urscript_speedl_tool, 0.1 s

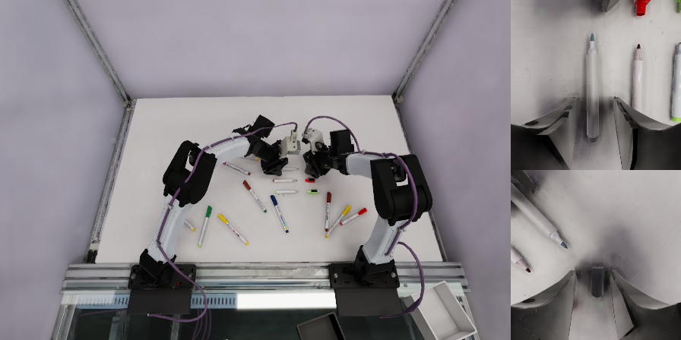R 186 941 555, -53 71 47, 69 3 73, 38. L 74 941 552, 70 71 -1, 2 -3 -100, 38. Camera 960, -1 87 50, 100 2 0

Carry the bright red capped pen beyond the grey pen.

speedl(in_tool([0.079, 0.001, -0.067, -0.10, 0.22, -0.16]), a=5) # right
rq_move(143) # right
speedl(in_tool([0.068, 0.002, -0.062, 0.10, 0.10, 0.07]), a=5) # left
rq_move(144) # left
